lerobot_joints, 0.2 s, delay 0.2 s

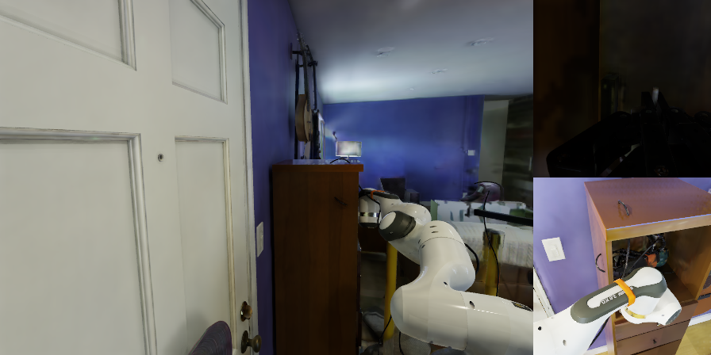R joints -84 70 43 -44 56 99 74, 625 545 -248, -41 91 8, 91 41 4, 6. Camera -625 97 100, 87 48 -13, 48 -88 -3
{"j1.pos": -84.2, "j2.pos": 69.8, "j3.pos": 42.7, "j4.pos": -44.0, "j5.pos": 55.8, "j6.pos": 98.9, "j7.pos": 73.5, "grip.pos": 7}

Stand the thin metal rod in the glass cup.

{"j1.pos": -87.9, "j2.pos": 64.3, "j3.pos": 40.0, "j4.pos": -49.9, "j5.pos": 53.4, "j6.pos": 98.2, "j7.pos": 76.5, "grip.pos": 0}
